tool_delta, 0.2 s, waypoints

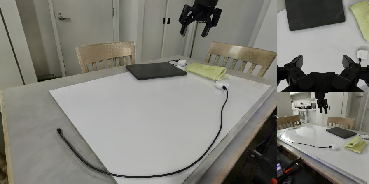R 219 63 631, -8 97 25, 98 3 22, 85. Camera 307, 2 46 89, 100 -5 0

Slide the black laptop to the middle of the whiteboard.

R558488548502509490500
